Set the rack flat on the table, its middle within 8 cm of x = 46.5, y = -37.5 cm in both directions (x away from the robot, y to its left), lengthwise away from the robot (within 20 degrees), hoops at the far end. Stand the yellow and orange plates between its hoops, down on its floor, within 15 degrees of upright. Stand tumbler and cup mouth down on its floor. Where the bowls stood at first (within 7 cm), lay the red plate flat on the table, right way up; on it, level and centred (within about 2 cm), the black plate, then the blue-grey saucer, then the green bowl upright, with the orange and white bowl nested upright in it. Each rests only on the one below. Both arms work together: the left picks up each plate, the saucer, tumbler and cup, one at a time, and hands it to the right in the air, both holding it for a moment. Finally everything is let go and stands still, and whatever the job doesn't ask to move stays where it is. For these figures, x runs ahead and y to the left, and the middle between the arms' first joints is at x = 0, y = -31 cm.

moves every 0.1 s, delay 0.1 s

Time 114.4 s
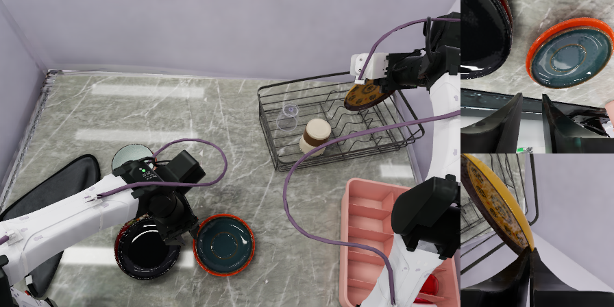C560 R595644389477571566494431572003 L479685301514599506589485544026

R505497500501505497498 L512509500504497496500
R505499501501506495498 L517519494505497495500
R504500501501508495498 L519528490505497494500
R499504504503506496498 L516532490505499495500
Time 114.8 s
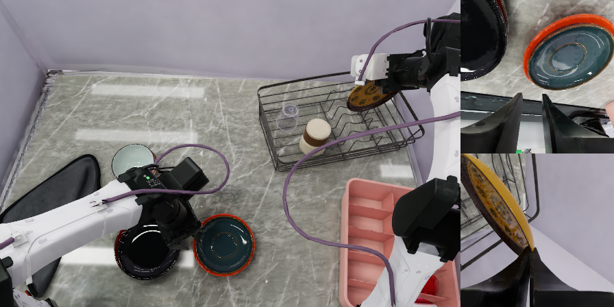C560 R597644388482572567494431573003 L482690297515599507588483544026

R495508507504503498498 L513532493505500496500
R494518507504502499498 L509528499504500497500
R496522508504501500498 L505527501503499499500
R498528506504501500498 L502523502501499501500
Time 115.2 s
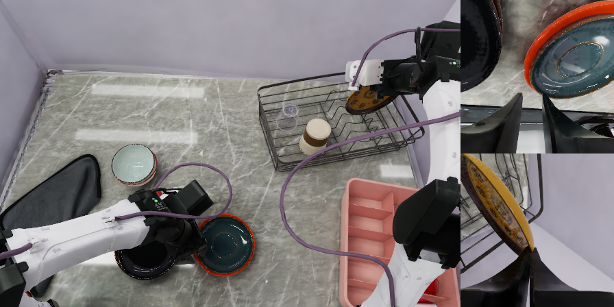C560 R596650387485572567494431572003 L484698294518598508588480543026

R498529506504501500498 L498521500500499503500
R498528504504501500498 L498515500
R498526504503501500498 L497512500
R498522504503501500498 L497510501
